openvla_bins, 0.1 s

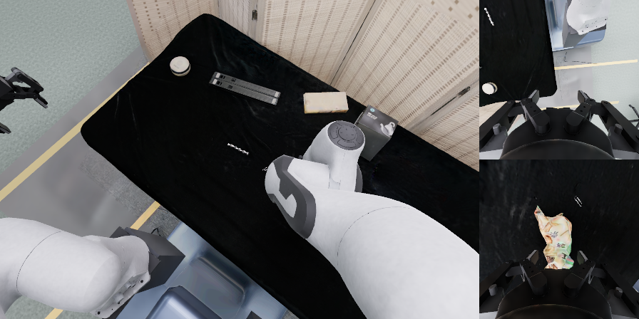R 195 70 788, -1 36 93, -33 88 -34, 85. L -485 -97 580, 0 36 93, -70 66 -26, 85. Camera 821, 0 -36 -93

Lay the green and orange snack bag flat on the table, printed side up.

128 129 130 128 128 128 255 128 128 128 128 128 128 255
